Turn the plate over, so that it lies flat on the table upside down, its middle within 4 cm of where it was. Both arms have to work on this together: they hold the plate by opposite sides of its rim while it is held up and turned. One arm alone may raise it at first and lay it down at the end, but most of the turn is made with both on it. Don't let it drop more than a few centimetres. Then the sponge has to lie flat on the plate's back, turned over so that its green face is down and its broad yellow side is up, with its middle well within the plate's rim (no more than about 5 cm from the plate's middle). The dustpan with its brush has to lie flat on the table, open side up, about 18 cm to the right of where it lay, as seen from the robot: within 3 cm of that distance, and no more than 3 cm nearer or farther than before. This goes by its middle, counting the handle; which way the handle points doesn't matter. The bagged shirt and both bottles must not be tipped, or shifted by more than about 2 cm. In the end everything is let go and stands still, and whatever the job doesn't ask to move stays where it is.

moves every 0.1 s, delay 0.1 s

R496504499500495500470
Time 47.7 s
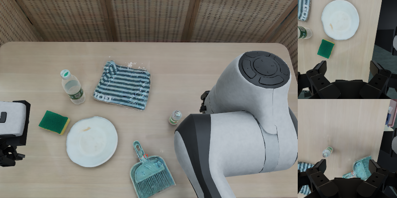C569 R544653292501600501511500401085e556568174 L420650282499600501508501400085e432568163

R492509499500491500470
R481520497500479500472
R471532495500469500488
R463543492499461500500
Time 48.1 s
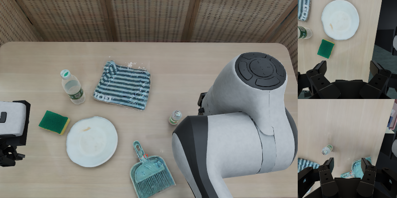C569 R542655292501600502522501403055e557568175 L420650282499600501508501400085e432568163

R460549491498457500500
R459552491498455500500
R460552492498454500500
R461551492498454499500
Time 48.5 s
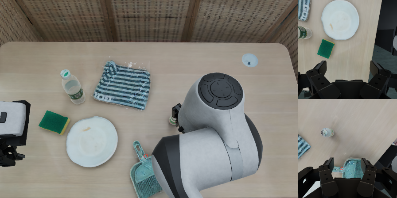C569 R530666290501600503561502421055e561566179 L420650282499600501508501400085e432568163

R462551492497454499500
R462550493497454499500
R463551493498454499500
R463551494498454499500
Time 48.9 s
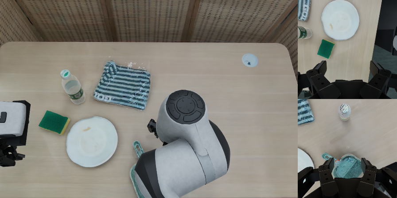C569 R517679288499600502591501458055e562563190 L420650282499600501508501400085e432568163

R464552493498454498500
R464552493498454498500
R464551493498455498500
R468547495498459498500
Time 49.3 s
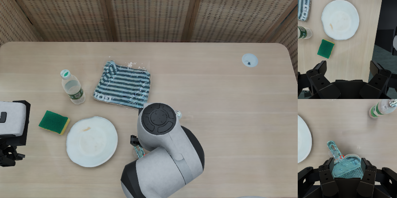C569 R505692285499600502600501504055e557560204 L420650282499600501508501400085e432568163

R471541497498464498500
R478532500498473498500
R483524502499480498500
R490516503499488499500
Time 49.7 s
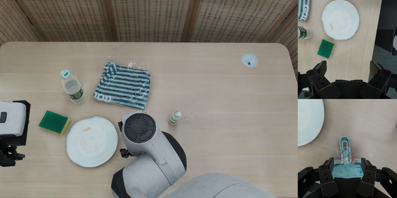C569 R497702283499600501593500538055e549560216 L420650282499600501508501400085e432568163

R495511503499493499500
R498507503499496499500
R498506502
R499506502
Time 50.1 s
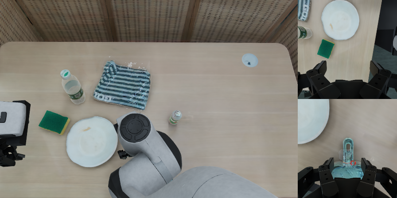C569 R496704283500600500590500544055e547560219 L420650282499600501508501400085e432568163

R499506502
R499506501
R499505501
R499503501
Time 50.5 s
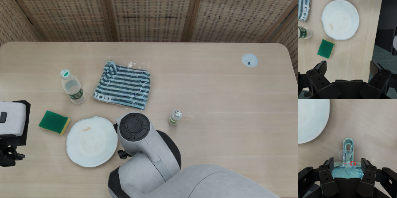C569 R495705284500600500589500545055e546560220 L420650282499600501508501400085e432568163

hold
hold
hold
hold
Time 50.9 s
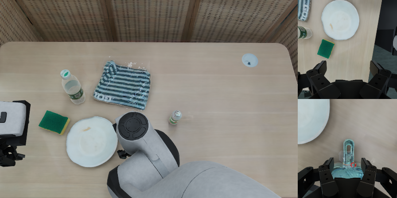C569 R495706284501600499589500545055e545560221 L420650282499600501508501400085e432568163

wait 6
R501508500501504501500
R501518501501507501500
R502532501500508500500
R503544499499508499500
R503545498498506499500
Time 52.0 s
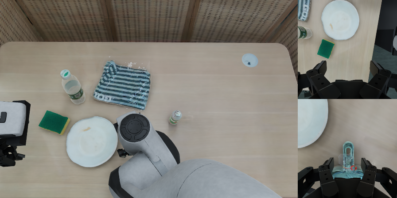C569 R495709285499600501591500542055e543561224 L420650282499600501508501400085e432568163

R503542498498505499500
R501529499498504499500
R499517500499504500500
R497507502499504501460
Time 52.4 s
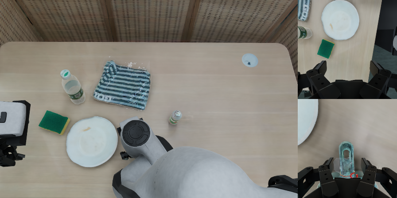C569 R496719284501600501591499541055e536564232 L420650282499600501508501400085e432568163

R497501502499504501460
R497500502499503501460
R497500501499503501463
R498501500499503500475
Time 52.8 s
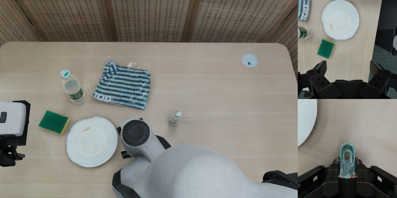C569 R496720285501600501592499540025e534565233 L420650282499600501508501400085e432568163

R498501499499503500475
R498501499499503500475
R499501499499503500490
hold
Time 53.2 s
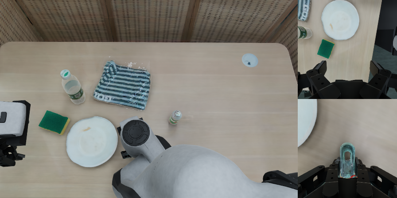C569 R496720285500600501592499540025e534565233 L420650282499600501508501400085e432568163

hold
hold
hold
hold
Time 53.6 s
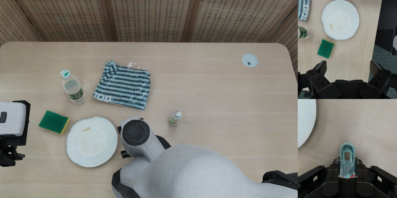C569 R496720284500600501593500538025e534565233 L420650282499600501508501400085e432568163

hold
hold
R502492501
R503482501
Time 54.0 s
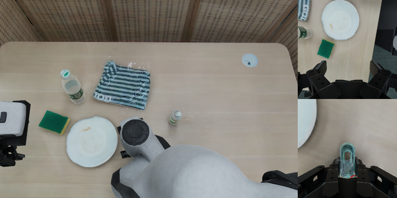C569 R496720284500600500593500538025e535564233 L420650282499600501508501400085e432568163

R523470503
R542460505
R568461506
R587467505502498502490
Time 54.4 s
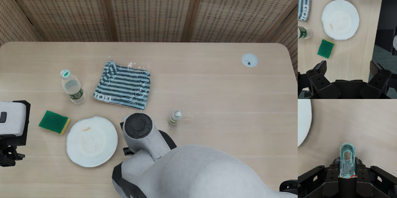C569 R501715287502600498593499536025e539563230 L420650282499600501508501400085e432568163

R594483500502497502490
R591496496502497501490
R574506493502496501490
R557512494502496501490
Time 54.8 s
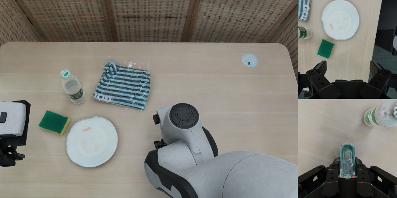C569 R528710290501600498594500535025e551560222 L420650282499600501508501400085e432568163

R535516495502496501490
R520521495502496500490
R509524495502496500490
R504526495501496500490
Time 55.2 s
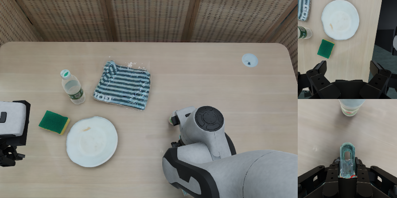C569 R540714290500600499594501535025e553560224 L420650282499600501508501400085e432568163

R501520495501496500490
R500513496501497499490
R499506498501497499490
hold
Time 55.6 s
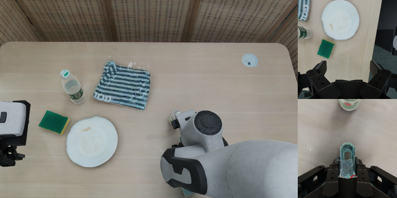C569 R541720289500600498593500536025e549562231 L420650282499600501508501400085e432568163

hold
hold
hold
hold
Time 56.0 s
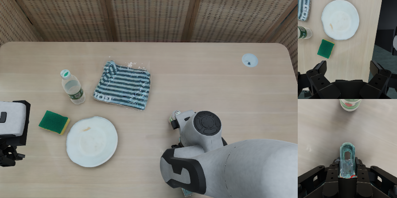C569 R540720289500600499593500536025e549562232 L420650282499600501508501400085e432568163

R501500498
R501500497
R501500497
R501500497
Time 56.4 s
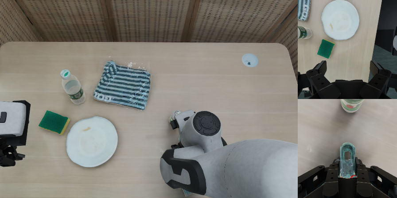C569 R540720290501600500593500538025e549562232 L420650282499600501508501400085e432568163

R501500497
R500500498
hold
hold
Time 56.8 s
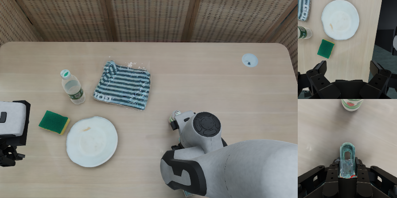C569 R540720289501600499592500538025e549562232 L420650282499600501508501400085e432568163

hold
hold
R500499500500501501525
R500499500500501501525
R500499500500501501525
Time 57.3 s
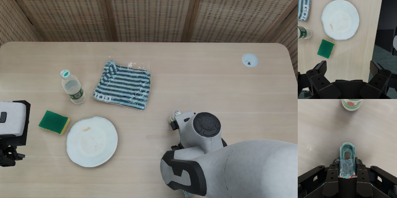C569 R540720289501600499592500538030e549562232 L420650282499600501508501400085e432568163

R500499500500501501516
hold
hold
hold
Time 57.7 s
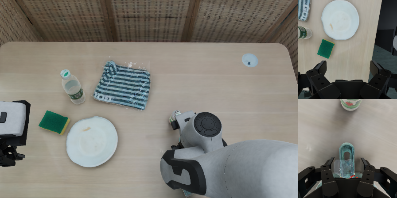C569 R540720289500600499593500537050e549562232 L420650282499600501508501400085e432568163

hold
hold
hold
hold
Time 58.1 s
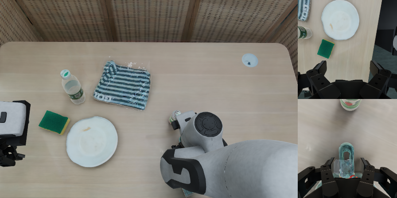C569 R540720289500600500593500537050e549562231 L420650282499600501508501400085e432568163

hold
R499490499
R500480499
R490460499499502502478
R481442500499505505478
R454453502499511513480
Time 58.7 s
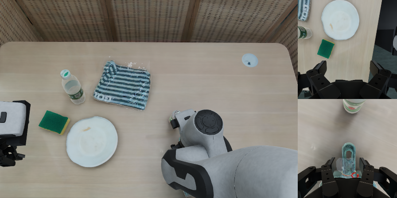C569 R539715289499600498593502537040e553561226 L420650282499600501508501400085e432568163

R432470505498515519495
R415494504496518524500
R411513503494517524500
R412522509494518522500e437507554
